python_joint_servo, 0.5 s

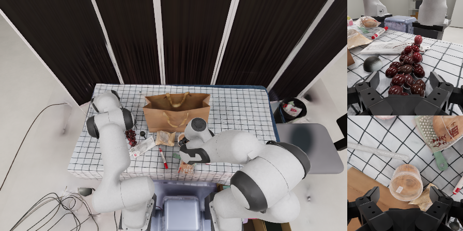R joints 17 -8 17 -163 2 168 128, 351 -30 130, 20 9 -98, -62 78 -5, 85. L joints 18 66 7 -70 -17 66 129, 433 367 18, -78 -53 -34, -56 83 0, 85. Camera -95 27 1182, 50 3 -86, 4 -100 -1
right.servo_j([0.291, -0.145, 0.299, -2.849, 0.041, 2.928, 2.232])
right.gripper.move(0.085)
left.servo_j([0.308, 1.156, 0.123, -1.222, -0.291, 1.143, 2.259])
left.gripper.move(0.085)

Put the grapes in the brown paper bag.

left.servo_j([0.305, 1.139, 0.128, -1.238, -0.289, 1.147, 2.262])
